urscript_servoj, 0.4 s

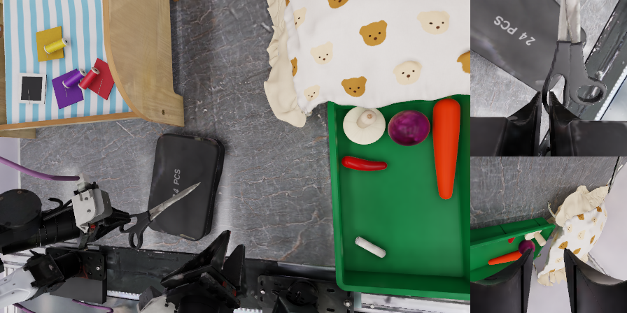R joints 71 53 57 -75 32 -52, 153 -200 218, 59 12 -80, 69 44 57, 37. L joints -48 78 64 -44 17 4, 173 39 166, 10 -58 -81, -85 -48 23, 7. Camera 301 -349 675, -1 29 -96, 1 -96 -29
servoj([1.2470, 0.9186, 0.9968, -1.3047, 0.5513, -0.9095]) # right
rq_move(147) # right
servoj([-0.8433, 1.3657, 1.1153, -0.7710, 0.3024, 0.0628]) # left
rq_move(234) # left

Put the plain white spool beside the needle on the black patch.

servoj([0.7777, 0.8343, 0.9716, -1.4156, 0.3055, -1.1820]) # right
servoj([-0.9570, 1.3952, 1.1034, -0.7184, 0.0213, -0.2348]) # left
rq_move(255) # left
